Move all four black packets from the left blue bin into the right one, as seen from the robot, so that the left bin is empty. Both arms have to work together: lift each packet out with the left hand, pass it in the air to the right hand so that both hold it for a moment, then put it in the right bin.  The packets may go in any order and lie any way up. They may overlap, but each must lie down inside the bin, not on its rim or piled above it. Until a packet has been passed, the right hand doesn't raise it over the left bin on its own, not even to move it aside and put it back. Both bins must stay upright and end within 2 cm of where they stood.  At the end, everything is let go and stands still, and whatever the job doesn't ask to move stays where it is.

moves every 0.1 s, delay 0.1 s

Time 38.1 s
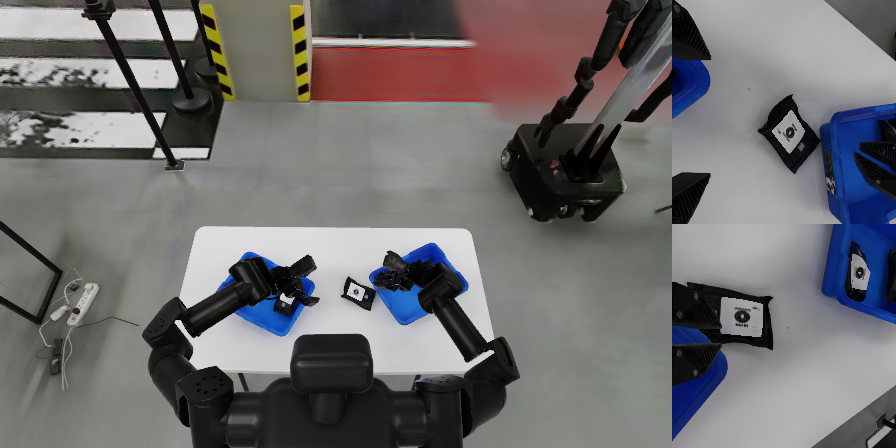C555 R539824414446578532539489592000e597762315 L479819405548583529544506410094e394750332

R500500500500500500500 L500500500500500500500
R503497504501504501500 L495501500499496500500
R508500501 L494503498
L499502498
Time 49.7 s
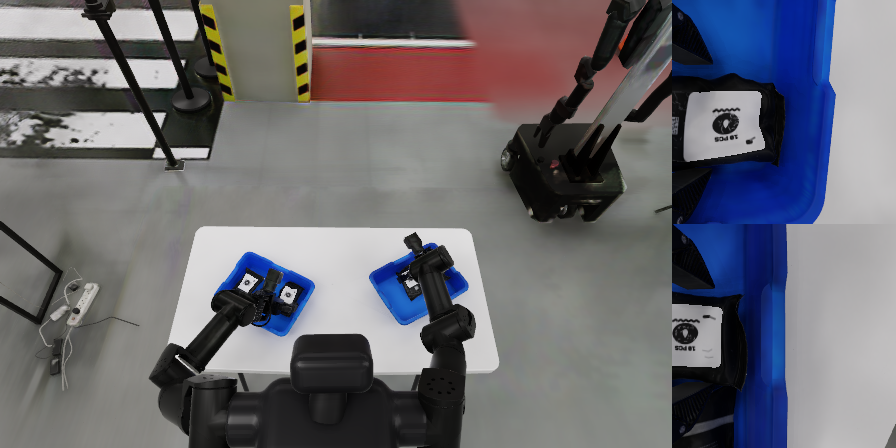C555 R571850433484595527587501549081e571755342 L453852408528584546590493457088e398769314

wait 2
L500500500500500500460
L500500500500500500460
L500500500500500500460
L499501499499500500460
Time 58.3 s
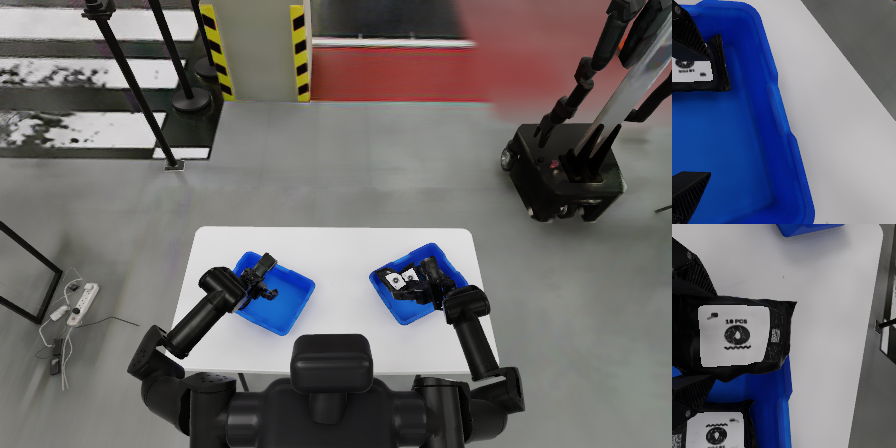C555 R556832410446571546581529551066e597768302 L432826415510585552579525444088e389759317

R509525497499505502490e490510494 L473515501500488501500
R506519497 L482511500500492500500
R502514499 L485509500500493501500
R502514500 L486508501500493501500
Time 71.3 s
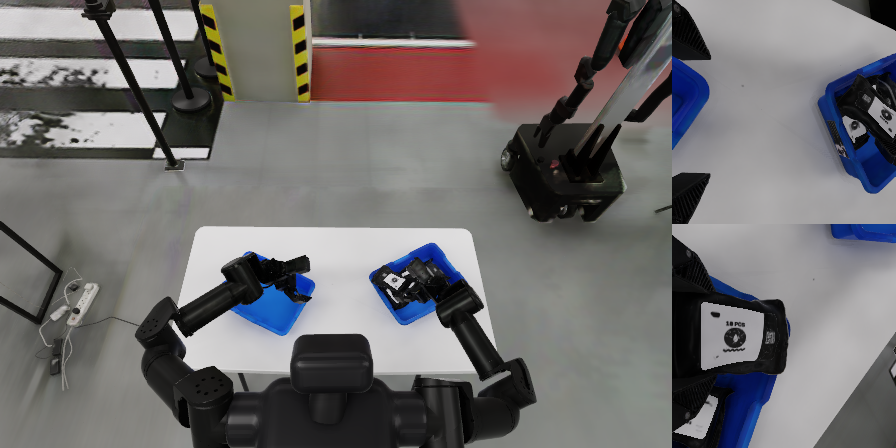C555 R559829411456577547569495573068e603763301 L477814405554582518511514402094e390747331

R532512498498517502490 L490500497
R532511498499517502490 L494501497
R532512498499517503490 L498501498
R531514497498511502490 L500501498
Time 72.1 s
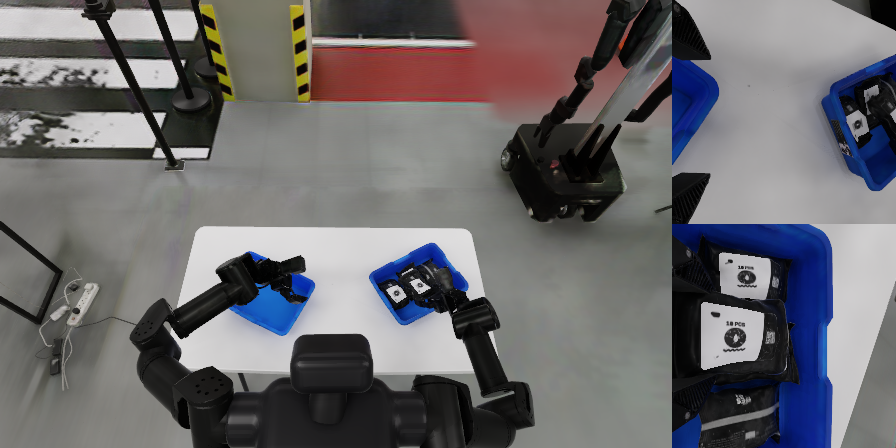C555 R580838410467576556586500550068e601767294 L475813405554582518511514402094e388746330

R511512498
R508510498
R504508499
R502507499
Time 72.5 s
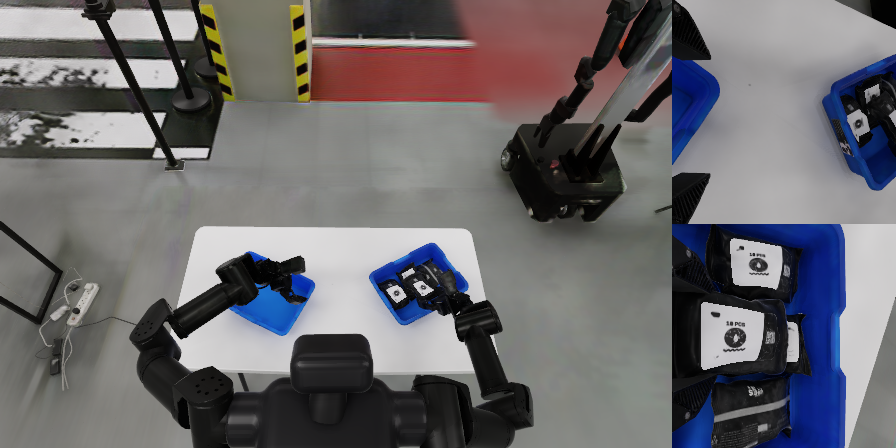C555 R583842409468576556587500550068e600767293 L475814404554582518511514402094e388746330

R500507500
R501508500
R501508500
R501505500
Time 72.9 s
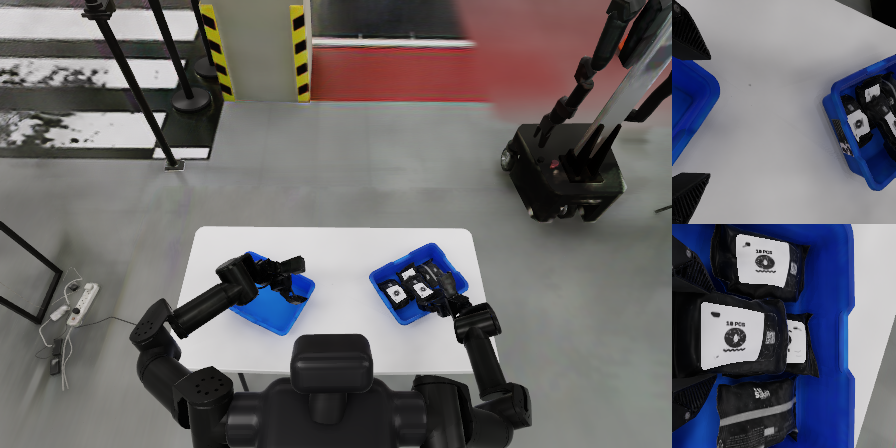C555 R583845409467576556586500550068e600768294 L475814404554582518511514402094e388746330

R501503500
R501502500
R501502499
R501502499
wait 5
R500500500500501500515
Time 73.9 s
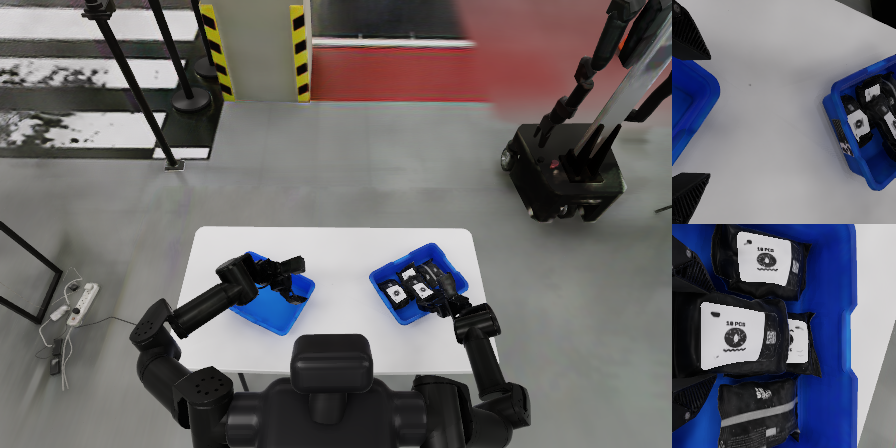C555 R583846409468576556587500550068e599768294 L475814404554582518511514402094e388746330

R500500500500501500515
R500499500500500500513
R500498501500500500506
R500498501
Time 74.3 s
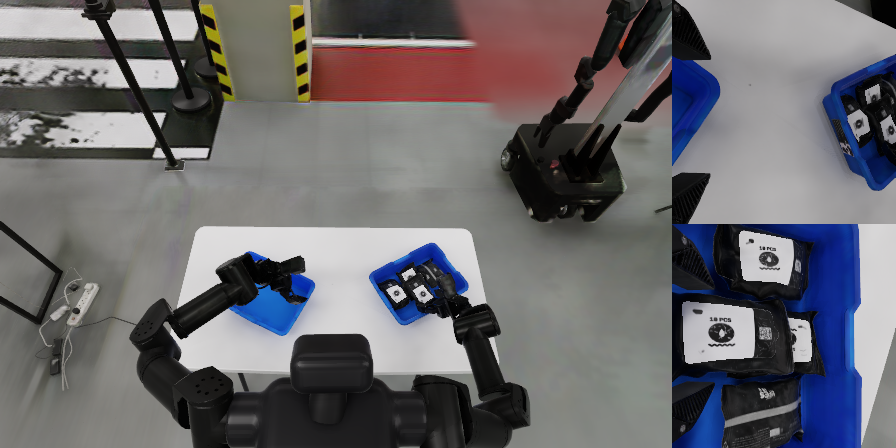C555 R583847408468577556587500549082e599768294 L475814404554582518511514402094e388746330

R499498502
R500490501
R500483501
R501477501
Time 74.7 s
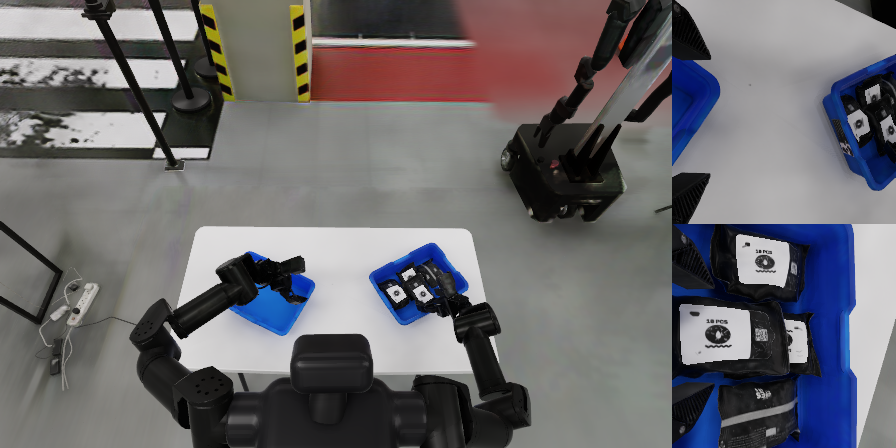C555 R583843409468577556587500549082e600767293 L475814404554582518511514402094e388746330

R500475499
R501469500
R501466500
R501462500
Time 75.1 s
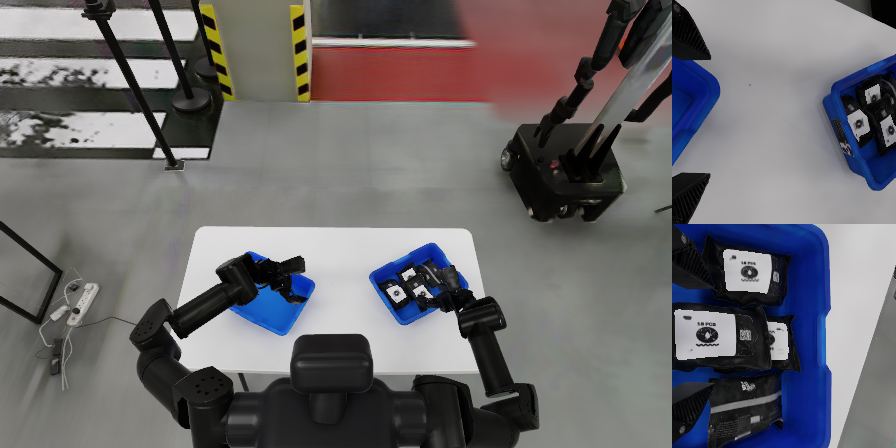C555 R583830409468577556587501549082e604764292 L475814404554582518511514402094e388746330

R501459500
R501475500
R500492501
hold
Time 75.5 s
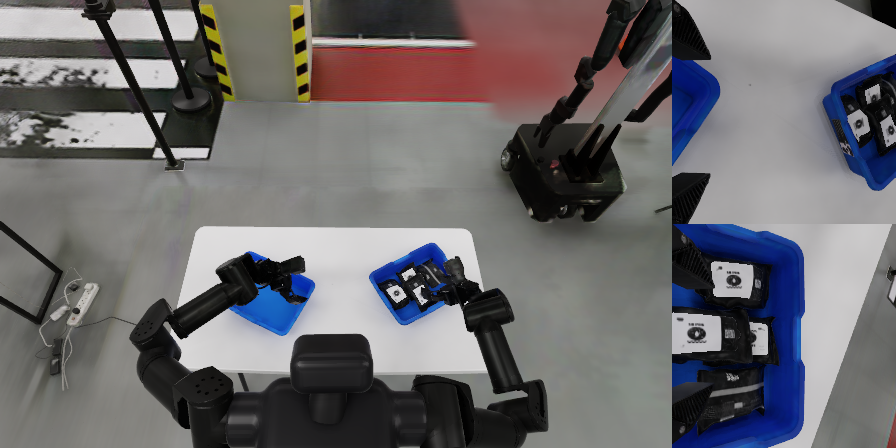C555 R584820409468576556587500549082e606761292 L475814404554582518511514402094e388746330

hold
hold
hold
hold
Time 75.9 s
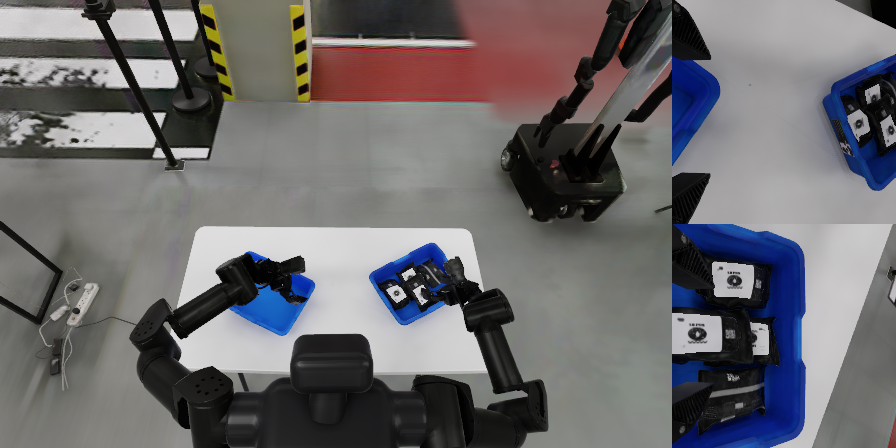C555 R583820409468577556587500549082e606761292 L475814404554582518511514402094e388746330

hold
hold
hold
hold
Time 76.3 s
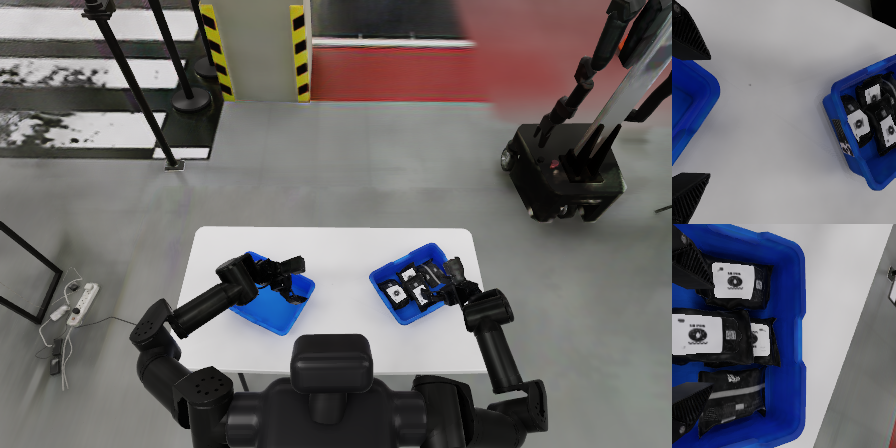C555 R583820409468577556587500549082e606761292 L475814404554582518511514402094e388746330

hold
hold
hold
hold
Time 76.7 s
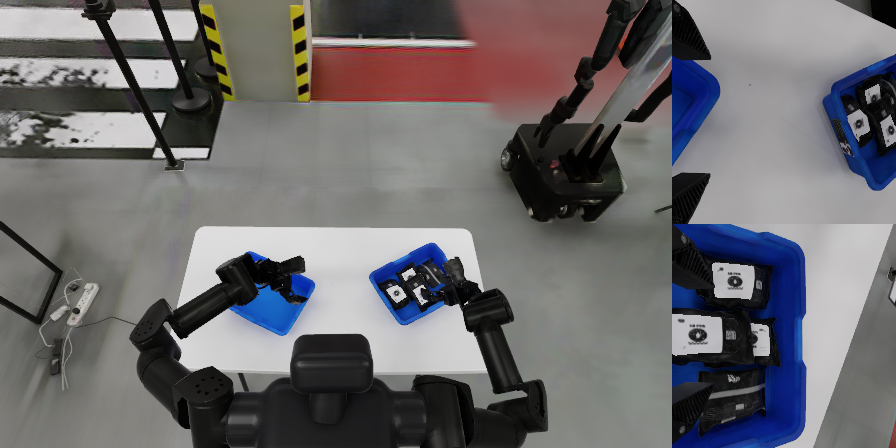C555 R583820409468577556587500549082e606761292 L475814404554582518511514402094e388746330

done
